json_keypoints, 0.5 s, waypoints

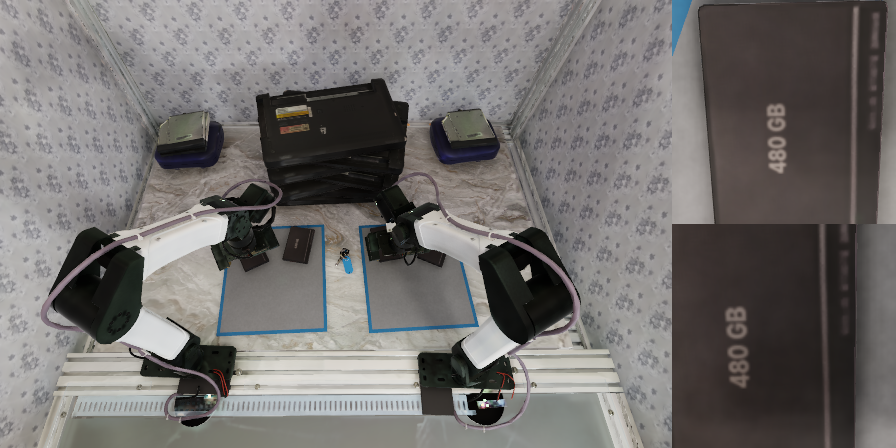R 283 -160 37, 27 3 -96, 21 -98 2, 92. L 254 205 52, 18 12 -98, 48 -88 -2, 93. Camera -121 -32 853, 50 2 -87, 3 -100 -1
{"right": {"points": [251.2, -163.7, 152.9, 271.6, -104.8, 36.0, 294.9, -214.7, 38.7]}, "left": {"points": [231.6, 190.8, 168.6, 280.5, 155.6, 50.5, 226.8, 254.6, 52.5]}}

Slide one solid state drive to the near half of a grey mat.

{"right": {"points": [250.5, -162.1, 153.9, 275.4, -98.1, 40.4, 300.9, -208.2, 40.2]}, "left": {"points": [229.5, 188.8, 158.6, 281.2, 155.1, 41.2, 225.0, 253.0, 42.6]}}
